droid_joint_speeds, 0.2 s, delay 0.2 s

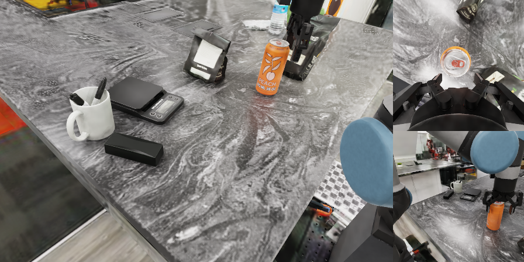R joints -232 -85 119 -124 -90 -84, 391 -277 130, 0 0 -100, 53 -85 0, 85. Camera 207 454 416, 42 -64 -65, -80 -59 6

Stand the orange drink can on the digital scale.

[0.06, 0.02, -0.02, 0.00, 0.00, 0.06, 0.00]
